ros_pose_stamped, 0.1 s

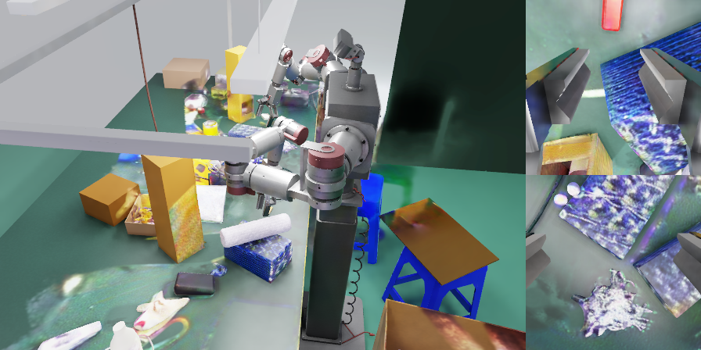R 315 -462 197, 30 2 -95, 62 -76 18, 83. L 235 120 128, 16 13 -98, -58 81 1, 36. Camera 62 1369 1151, 11 -82 -56, -99 -14 0
right_pose: {position: {x: 0.3148, y: -0.4624, z: 0.1974}, orientation: {x: 0.928, y: 0.341, z: 0.147, w: 0.043}}
right_gripper: {position: 0.0826}
left_pose: {position: {x: 0.2345, y: 0.1201, z: 0.1275}, orientation: {x: -0.304, y: 0.947, z: 0.037, w: 0.098}}
left_gripper: {position: 0.0360}

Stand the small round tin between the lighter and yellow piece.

right_pose: {position: {x: 0.3147, y: -0.4622, z: 0.1974}, orientation: {x: 0.928, y: 0.341, z: 0.147, w: 0.043}}
left_pose: {position: {x: 0.2510, y: 0.1447, z: 0.1764}, orientation: {x: -0.328, y: 0.938, z: 0.052, w: 0.102}}
left_gripper: {position: 0.0365}
